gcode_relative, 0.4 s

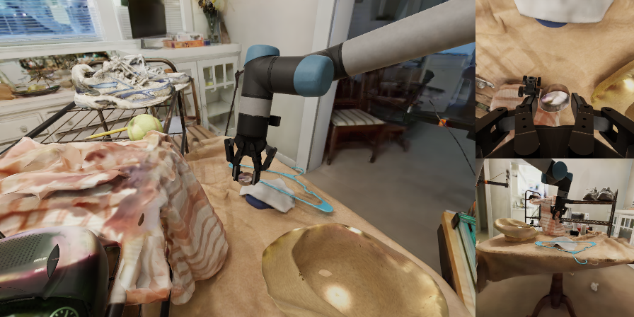R 620 108 178, -2 31 -95, -100 -7 0, 43. Camera 381 525 523, 45 -72 -52, -85 -52 -2

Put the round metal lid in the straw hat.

G91 G1 X53.3 Y-18.7 Z-53.5 A-0.1 B-0.3 C2.8 S3.4
